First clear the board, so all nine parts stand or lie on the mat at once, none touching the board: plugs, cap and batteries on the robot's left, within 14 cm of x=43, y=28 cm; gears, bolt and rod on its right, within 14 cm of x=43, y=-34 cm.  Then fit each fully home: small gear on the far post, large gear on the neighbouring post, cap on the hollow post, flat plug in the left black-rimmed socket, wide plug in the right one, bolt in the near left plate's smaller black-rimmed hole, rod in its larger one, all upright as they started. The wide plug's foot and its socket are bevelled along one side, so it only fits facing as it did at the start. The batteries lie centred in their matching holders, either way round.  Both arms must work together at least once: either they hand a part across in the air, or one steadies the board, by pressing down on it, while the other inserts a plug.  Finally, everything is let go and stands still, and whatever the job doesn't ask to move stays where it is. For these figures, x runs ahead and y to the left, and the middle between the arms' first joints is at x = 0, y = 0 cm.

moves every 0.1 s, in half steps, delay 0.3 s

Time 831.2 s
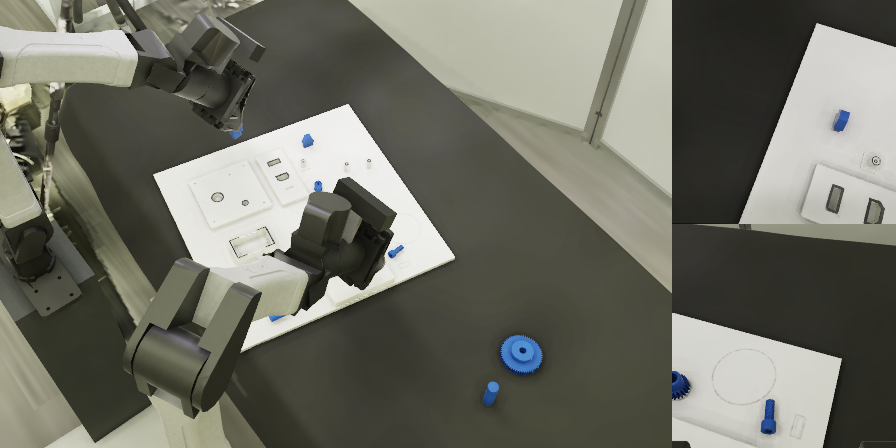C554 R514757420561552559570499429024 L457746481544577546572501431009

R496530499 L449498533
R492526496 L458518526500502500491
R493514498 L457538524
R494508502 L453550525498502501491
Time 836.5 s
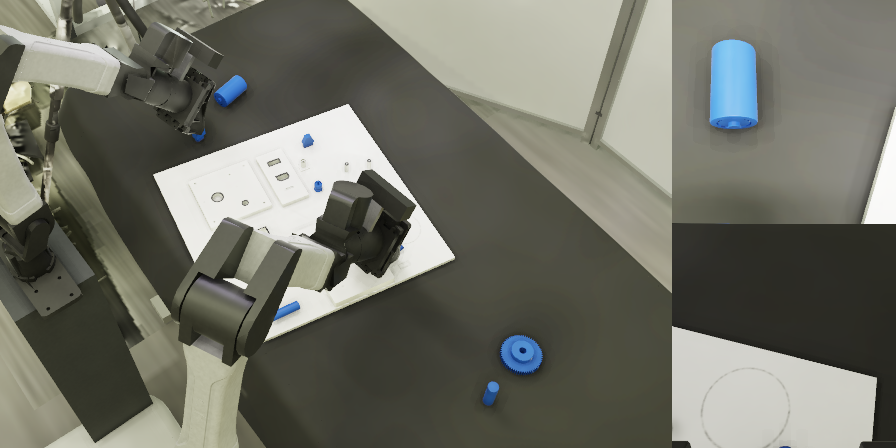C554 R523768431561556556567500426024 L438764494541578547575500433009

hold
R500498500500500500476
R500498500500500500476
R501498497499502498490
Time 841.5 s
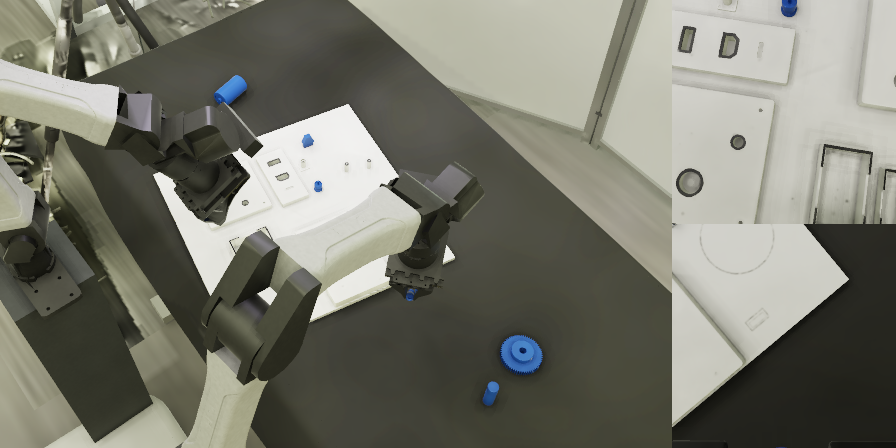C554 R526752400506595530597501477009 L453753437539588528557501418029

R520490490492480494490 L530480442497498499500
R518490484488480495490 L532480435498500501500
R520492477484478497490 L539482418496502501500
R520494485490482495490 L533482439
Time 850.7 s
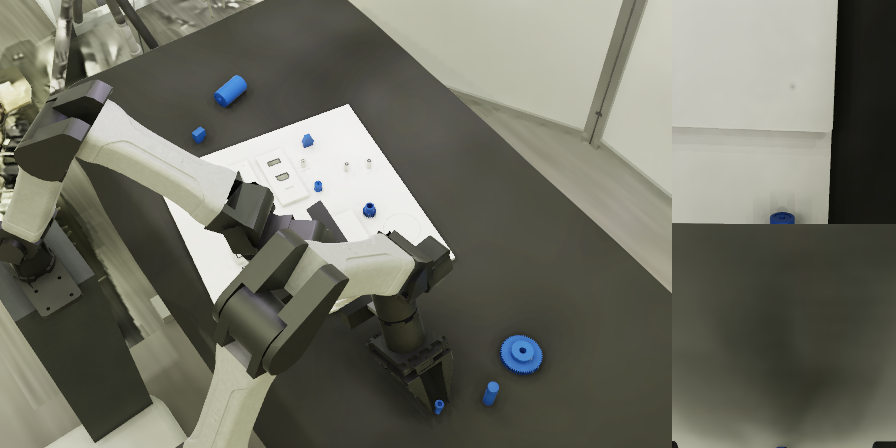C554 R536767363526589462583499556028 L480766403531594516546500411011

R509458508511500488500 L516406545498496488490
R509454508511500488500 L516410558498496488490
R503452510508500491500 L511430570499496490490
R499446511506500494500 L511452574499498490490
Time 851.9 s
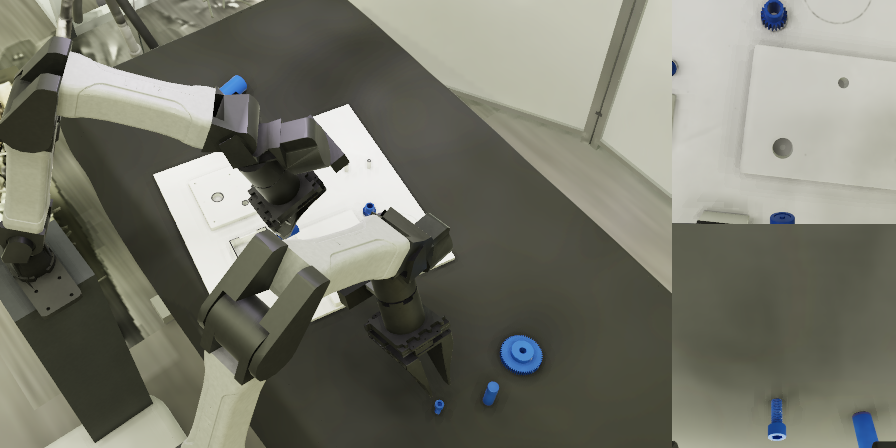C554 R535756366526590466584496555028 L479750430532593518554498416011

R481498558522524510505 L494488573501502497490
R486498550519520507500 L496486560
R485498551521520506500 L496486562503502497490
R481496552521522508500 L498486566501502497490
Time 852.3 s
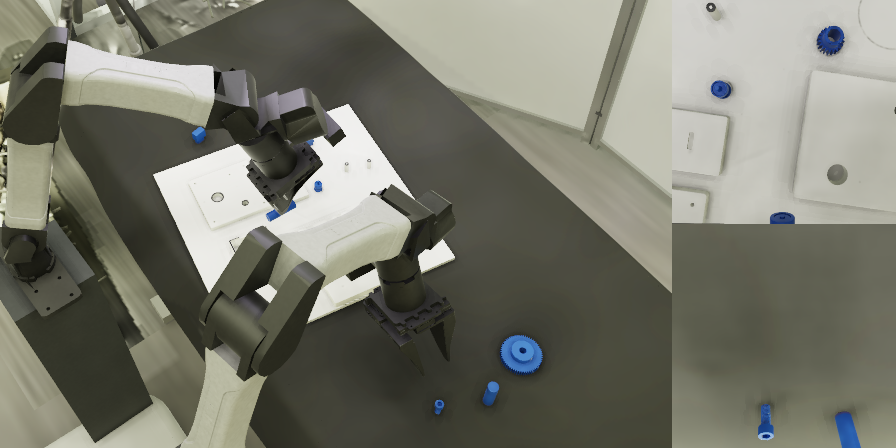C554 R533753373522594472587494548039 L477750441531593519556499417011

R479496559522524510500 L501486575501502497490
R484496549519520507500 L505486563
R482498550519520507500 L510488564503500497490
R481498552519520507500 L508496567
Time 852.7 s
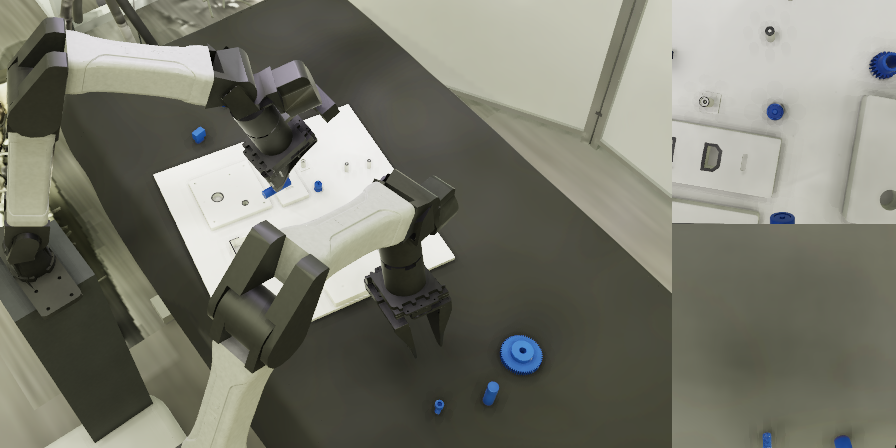C554 R531753380516597479592493540037 L475750453530593520558499419011

R479496561523522507500 L508500577501500502490
R481496548519518507500 L506502565
R480494548519520507500 L506500565
R481494552519522507500 L505500568501502502490
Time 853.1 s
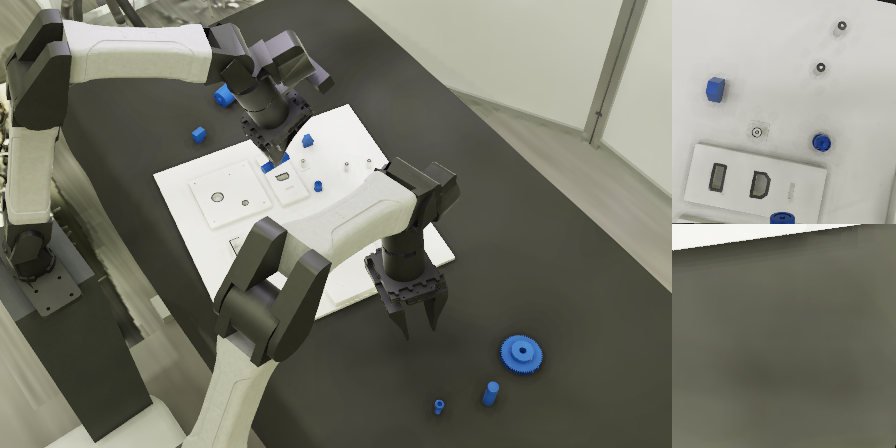C554 R529754386511599487595493531037 L474748464531593522560499420011

R479494561523524507500 L508500577500500500490
R482496550519520507500 L503502564
R480496548519520507500 L501502565501500502490
R482496556521522506500 L503502568
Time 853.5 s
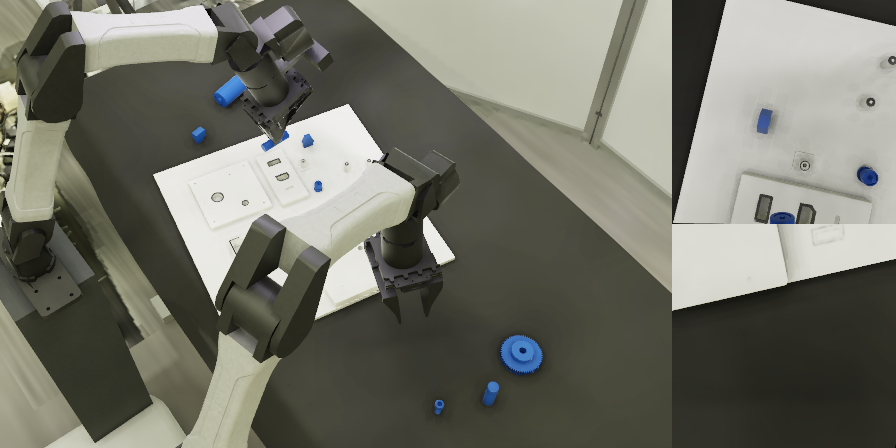C554 R526754393508600495597493523037 L474748476530593523562499422011

R481496565525524505500 L508500579501500502490
R486494555520518504500 L504502566
R483494553520520504500 L502506566
R484492557521522502500 L503506570501500502490
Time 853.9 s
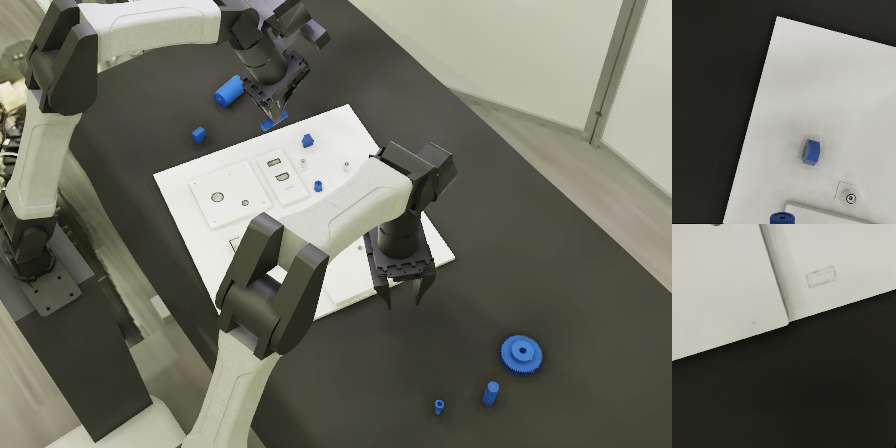C554 R523754398504600503599495514037 L473748488529593524564500423011

R482492564524524503500 L507508582
R482492550518520503500 L501510565
R480490550520520504500 L501530556499500503490
R482490556524524503500 L504548551
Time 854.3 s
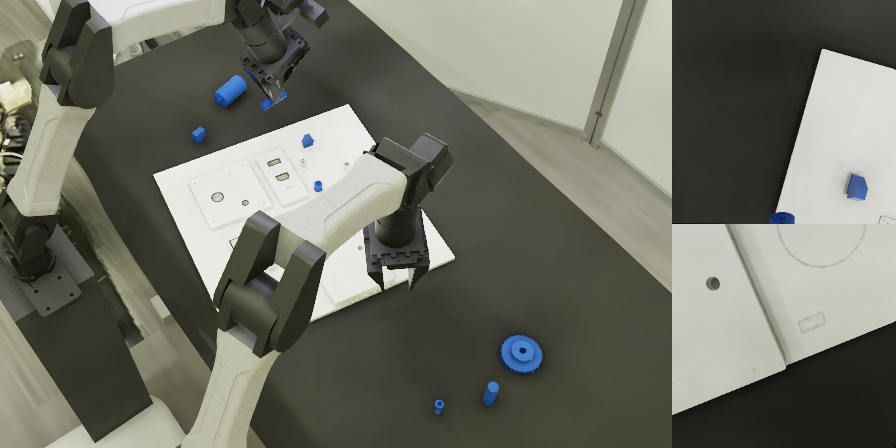C554 R521754406504599513600495505037 L472748499528593525566500425011

R476490558524524503500 L506562553497500503490
R467492561526528504500 L506582538
R460490565528532504500 L505588523
R466484546523528505500 L504570505
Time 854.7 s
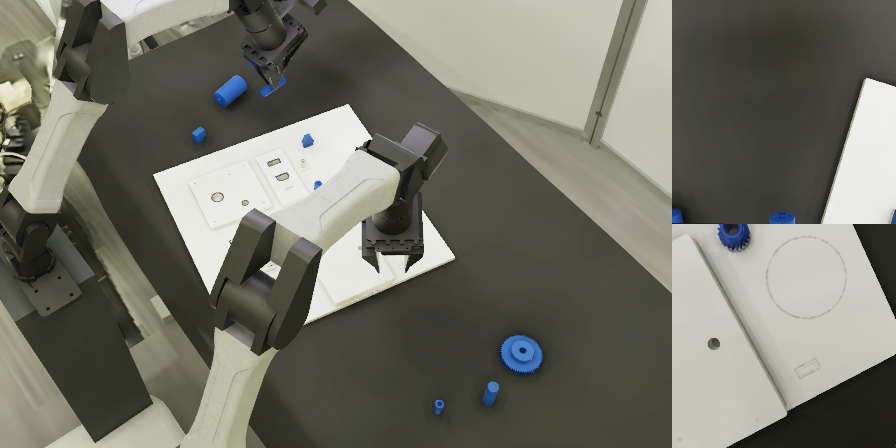C554 R520754414506597524600495496037 L472752509527593525568500426011

R465474549526530502500 L494566487492504509490
R469468560531532499500 L497558490494502508490
R463466570537536497500 L500548492496502508490
R462466565533536498500 L496542489494502508490
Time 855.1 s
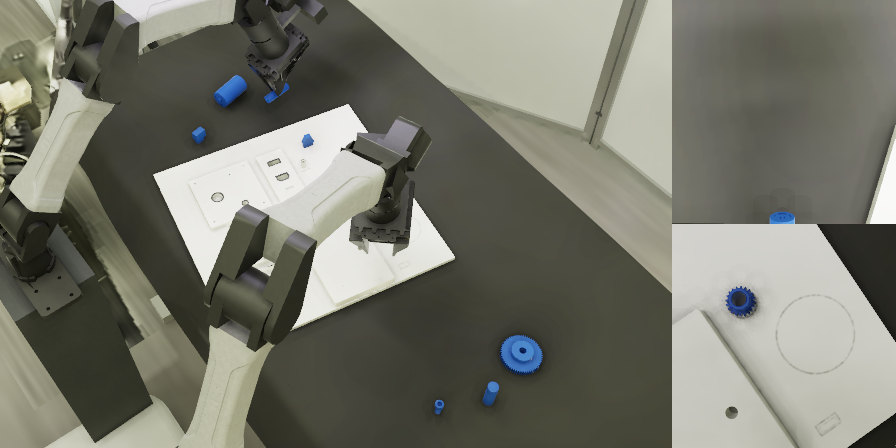C554 R516757424509593534599496484037 L472761514528592527568500427011

R471470541523532499500 L495536491494502508490
R483482526516530499500 L495534491496502508490
R494490521515526495500 L497534490496502508490
R493492519515524495500 L497532490496502508490
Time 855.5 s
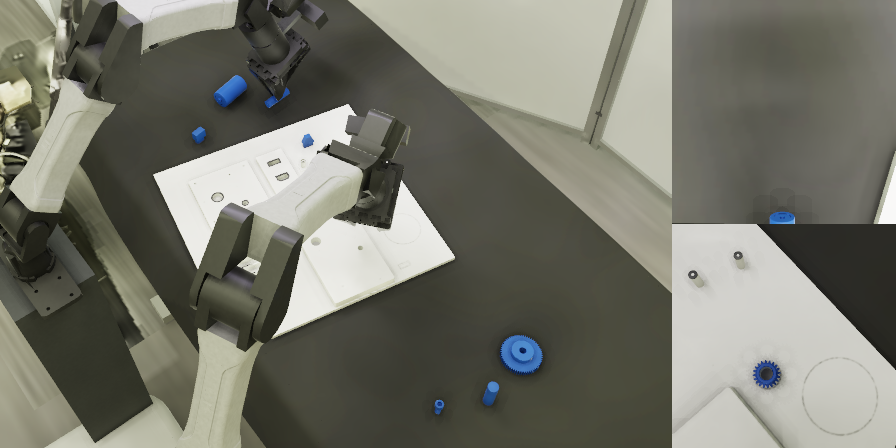C554 R511757436515586549596499472037 L472763514528592526568500427011

R492492515511520496500 L494528495495502506490
R494486508510516497500 L496518495
R497486505507512496500 L499506496
R500490500503510497500
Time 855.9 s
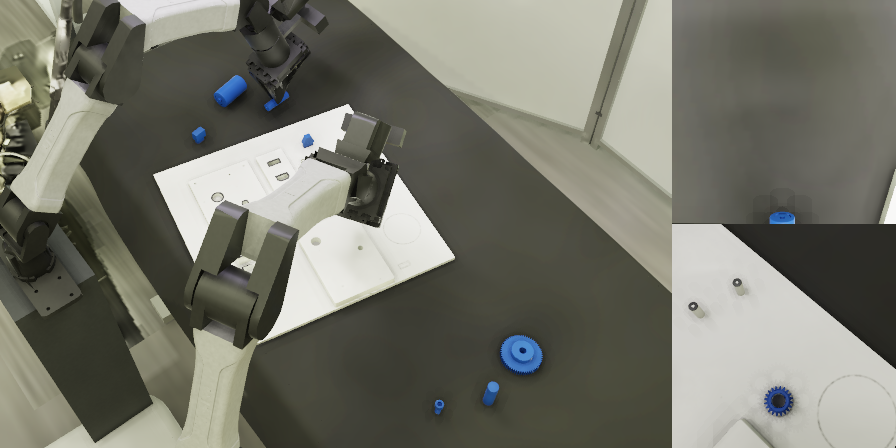C554 R509759441521582553593500463037 L472766514527593525568500427011

R500492500503508497500
R501494502503506497500
R497502499503506497500
R497500499501506497500
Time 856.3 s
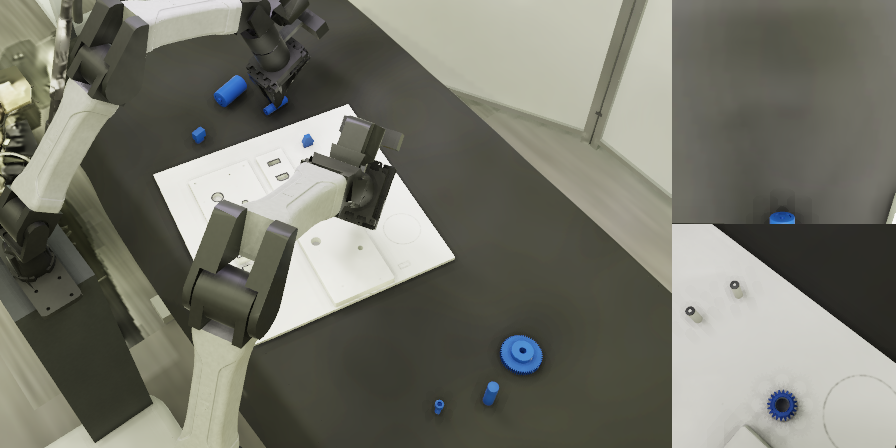C554 R509761442523581554591501459037 L472768514525594524568501426011

R497496497
R498490501
R498490501
R498490501
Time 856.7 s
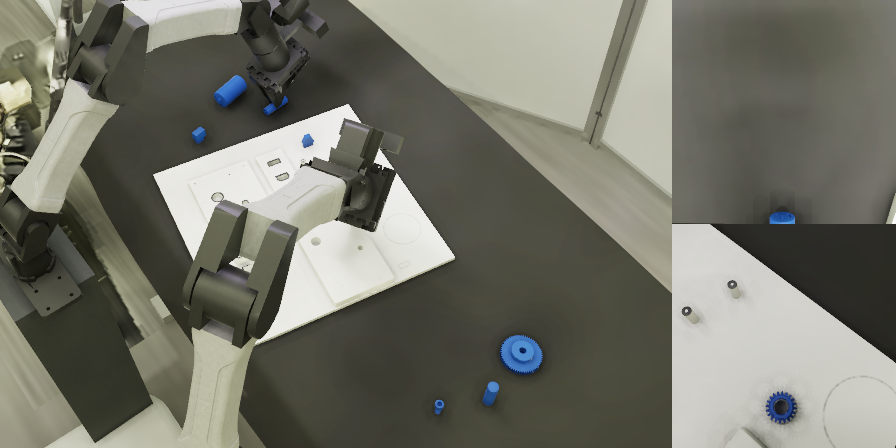C554 R509762442524580555591500459037 L472768514525594524568501426011

R498490501
R500490500
R502490499
R502490499
R500492500
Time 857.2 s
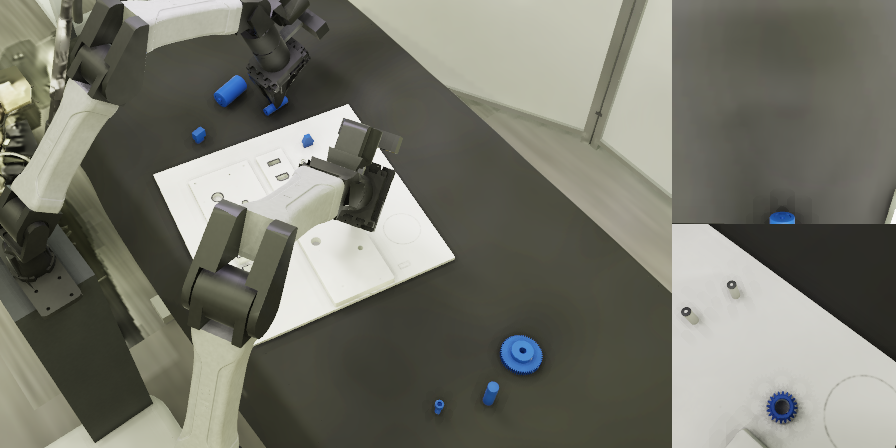C554 R509762442525580554591500458037 L472768514525594524567501426011

R500490500
R500492500
R500492500
R501492502
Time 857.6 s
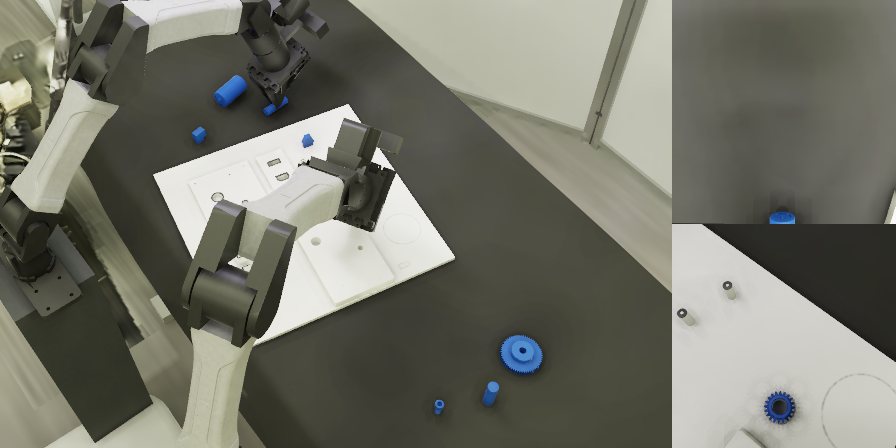C554 R509762442526580554590500457037 L472768514525594524567501426011

R500494500
R500496500
hold
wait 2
R506502513 L501498502500498500518
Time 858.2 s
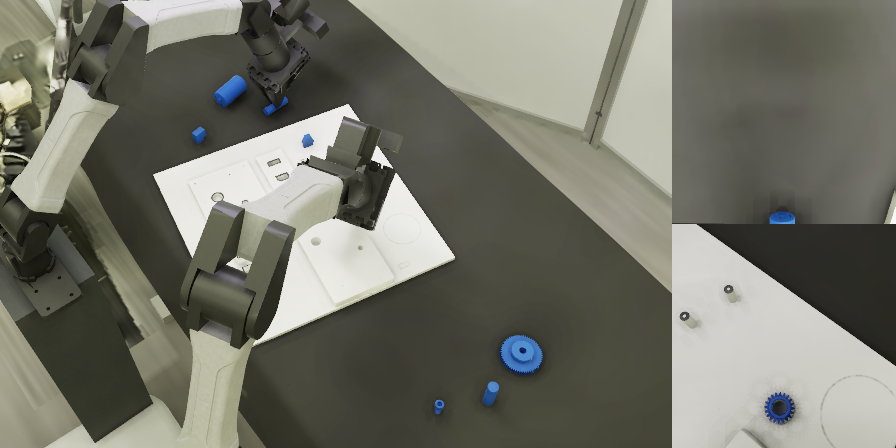C554 R509761442526580554590500457037 L472768514525594524567501426011

R510502526 L501496502502498499518
R523504552 L503490503501500497516
R534512573 L504486505
R527546561 L504478505505500496500
R516574537495498504500 L507468508506500494500
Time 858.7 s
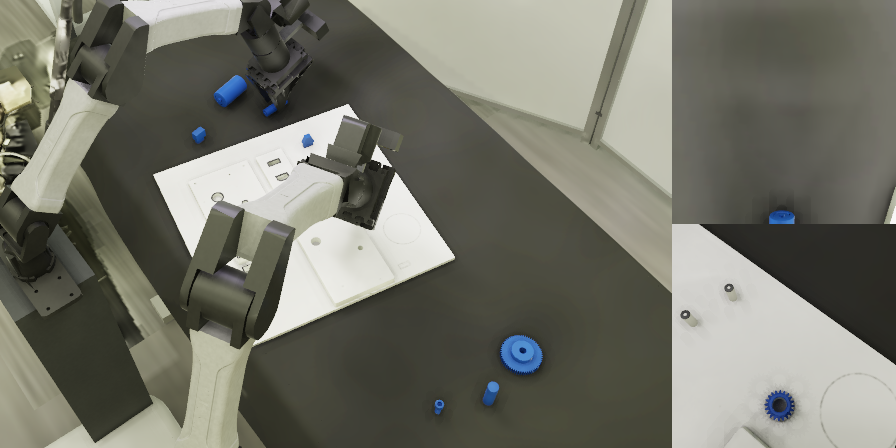C554 R510759443526580554590500457037 L471768513525594524567501426030

R508578518493500504500 L509458508508500491500
R507568517 L509448510510500491500
R506550513 L504424505510500491500
R504542511 L498400501510498491500
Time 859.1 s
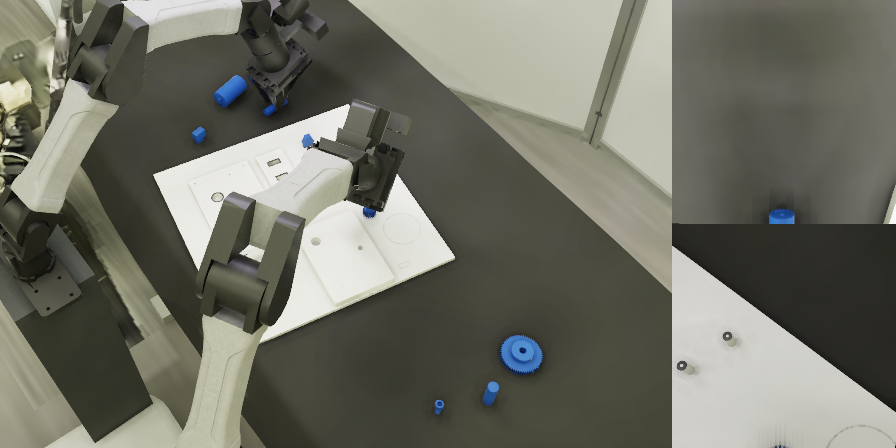C554 R513761450527579555590500457037 L471768513525594523567501426028

R502542508 L508386479512506486500
R502542506 L523380461519514479500
R502542506 L525392446517520480500
R502542506 L520430424512524486500
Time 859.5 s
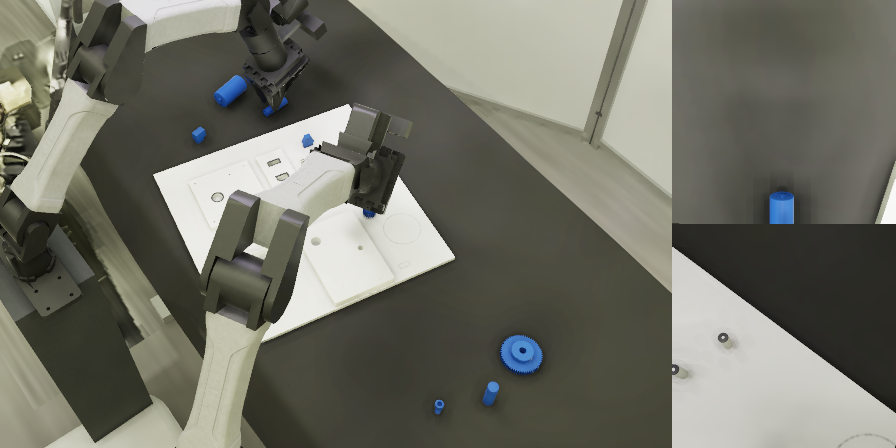C554 R514763452527578556590500457037 L470765512523595522567501426028

R501536504 L516466417509526489500
R502518506 L510488411505526490500
R502498508 L504486432504520492500
R502494508 L505484442503518491500
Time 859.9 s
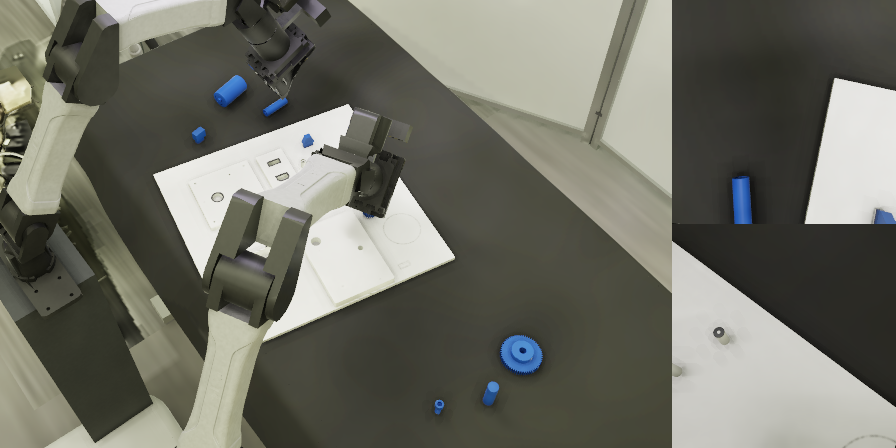C554 R514767451526580554590500457037 L475752503535590527560501420028

R502496506 L506482452507516487500
R501496504 L504486453505514488500
L502488453503514491500
L503486461503512491500
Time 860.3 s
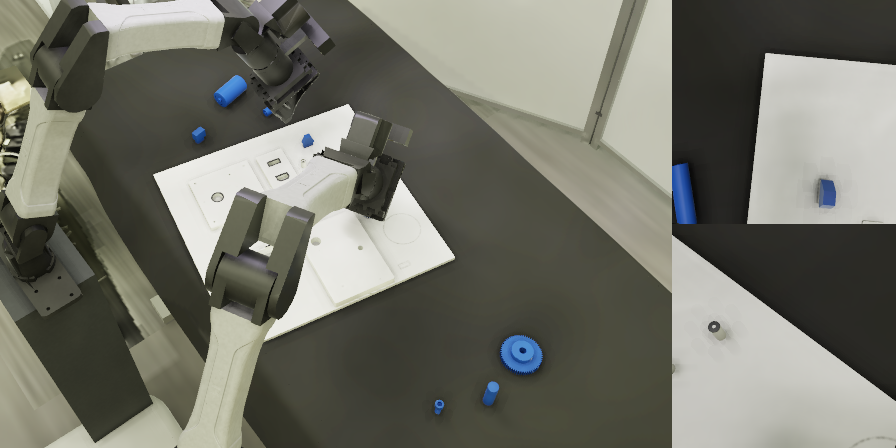C554 R514769452526580554590500457037 L477754492540589524550501414028

L498484473504508492500
L496486487502504493500
L496488493502502493500
L494492495503502495500
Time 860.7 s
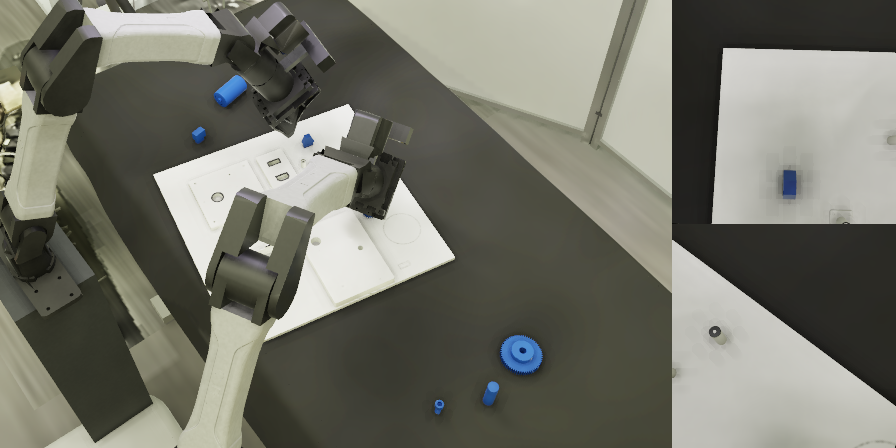C554 R514768452526580554590500457037 L478756486543587523545501411028

L494496495
L494498495
L494498495
L494496494
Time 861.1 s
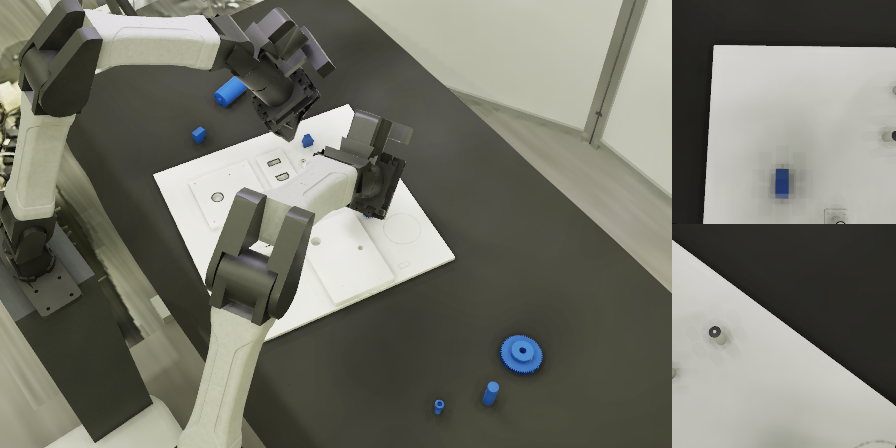C554 R514768452526580554590500456037 L479757485544587523544501410028

L494492495
L494488495
L494490495
L494490495
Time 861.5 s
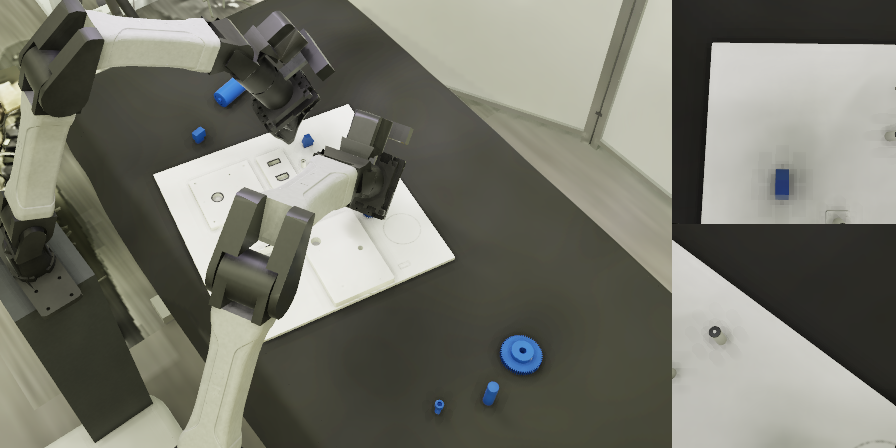C554 R514768452526580554590500456037 L479758485544587523544501410028

L494488495
L497486497
L499482498
L502486499
L500494500
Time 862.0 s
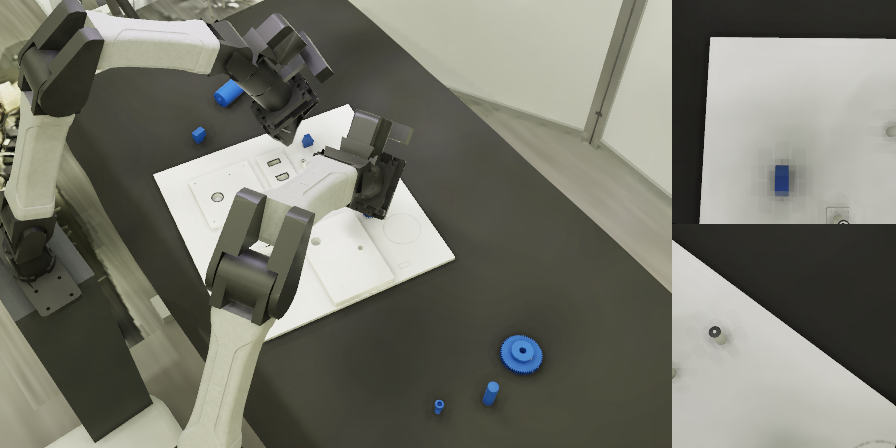C554 R514768452526580554590500456037 L478759484544587523544501410028

hold
L500504500
L500504500
hold
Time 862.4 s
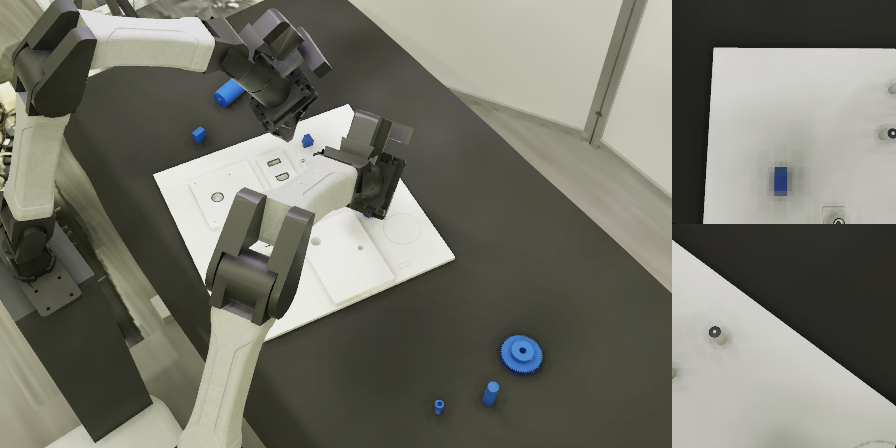C554 R514768452526580554590500456037 L478756484546586523543501410028

R500500500500500500462
R500500500500500500462
R500500500500500500477
R500500500500500500483
R500500500500498500483
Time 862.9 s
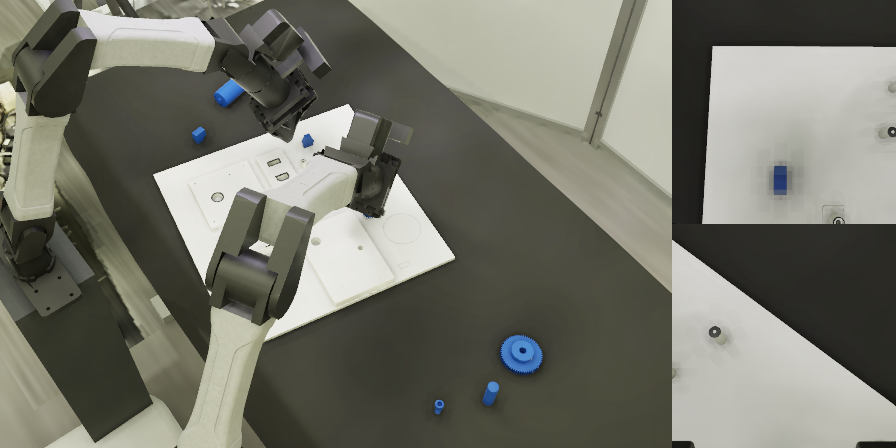C554 R514768452526580554590500456020 L478757484546586523543501410028

R500500500500498500483
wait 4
R502494499502500499490 L520504510
R503486501503500497490 L538504520
R503476503505500496490 L558518530
R503464503507500496490 L563532533
R504440501507500496490 L542544520
R505414496507502496490 L524548509
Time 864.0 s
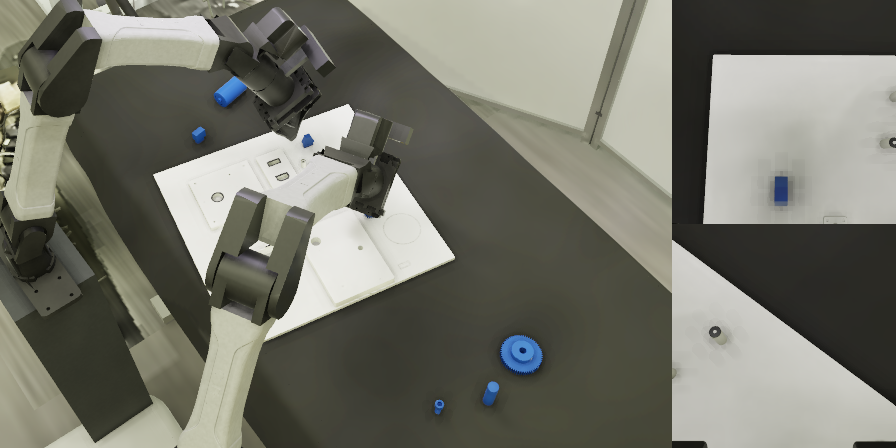C554 R514768452526580554590500456017 L481757486547585523543501410028

R514406471507508496490 L514530504
R524400450511512494490 L509518501
R529406432511516494490 L504518499
R532438408506520498490 L504518499
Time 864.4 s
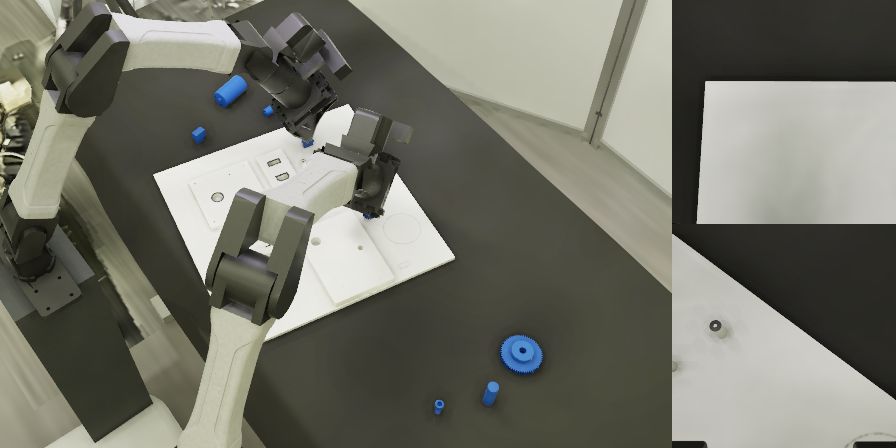C554 R513767451526581552590500456017 L487762489547585523543501410028

R530472396500524500490 L504518499
R527492393498524501490 L502516499
R521490420500520500490 L503508501
R523482421501520497490
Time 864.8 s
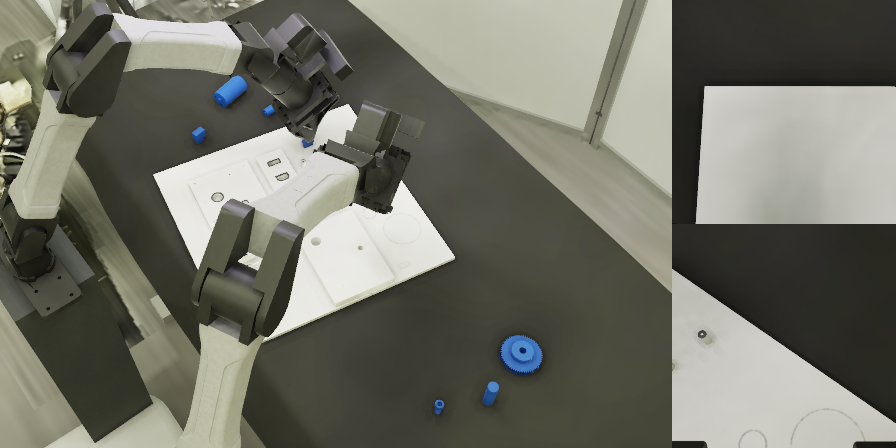C554 R517755443530578555587500451017 L487763489547585523543501410028

R526476416503520497490 L503494503
R528476401503524497490 L503494503
R525478419503520497490 L503494503
R523482419503520497490 L503494503
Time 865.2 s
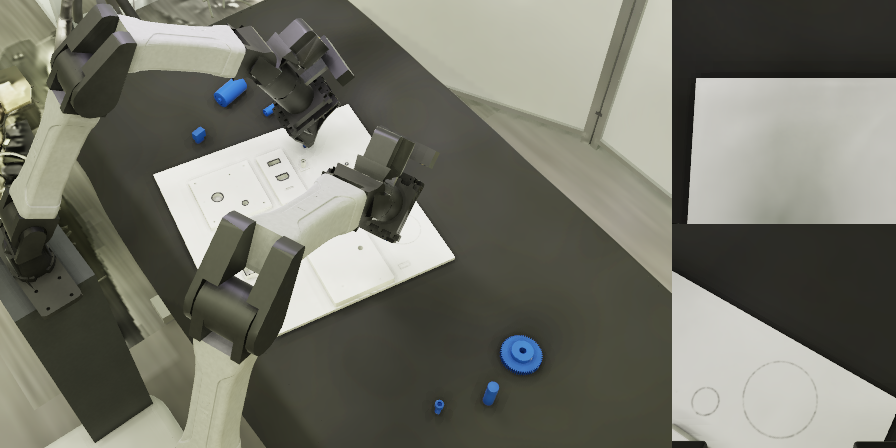C554 R520757431533580550583500444017 L487765489545586523543501410028

R520486416501520497490 L503494503
R523488400499524498490 L503496501
R518486419501520497490
R518486419501520497490
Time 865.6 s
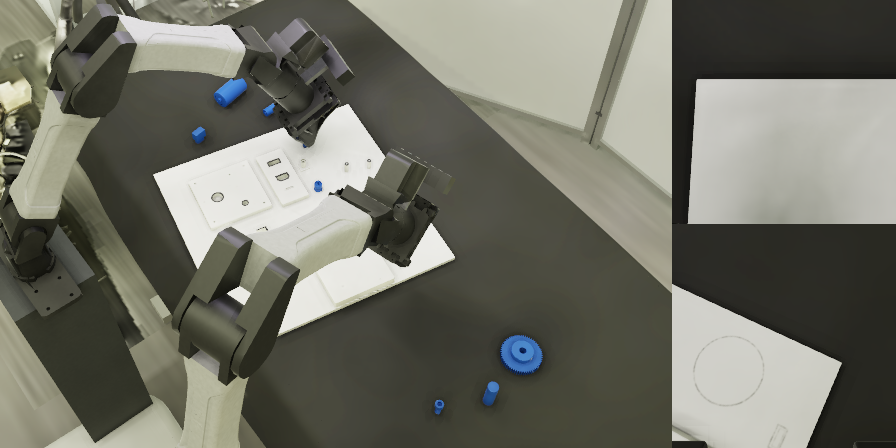C554 R525756420538580547578500437017 L487765489546586523543501410028

R517488415501520497490
R521488401501522497490
R517488419501518497490
R513504427501516497490
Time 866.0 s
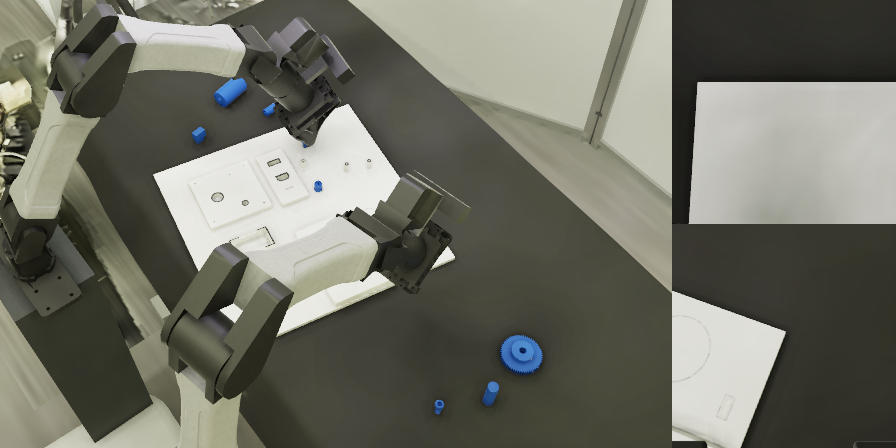C554 R529755408541580543572500430017 L487764489546586523543501410028

R510520426501514497490
R508532418500514500490
R504524432498510501490
R496524461
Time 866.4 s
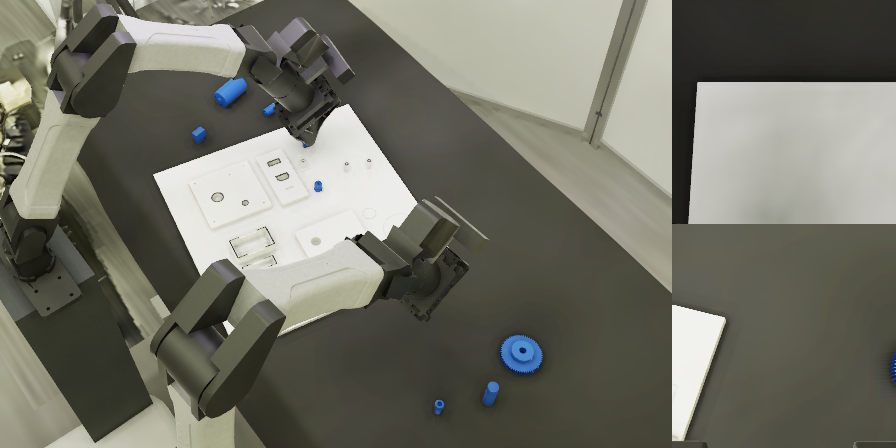C554 R533755397546580539564500423017 L487764489546586523543501410028

R492524482
R487532485
R484538482
R484538482
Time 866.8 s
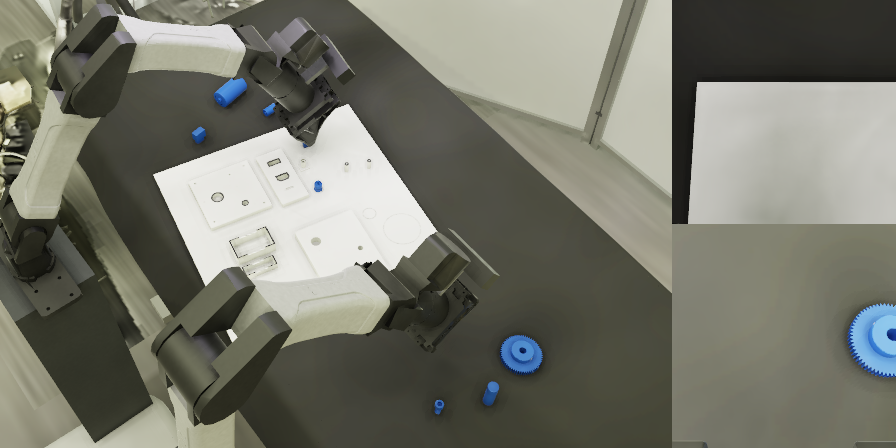C554 R536761389549580535559500419017 L487764489546586523543501410028

R484540482
R483538480495500506490
R483538480495500506490
R483536480
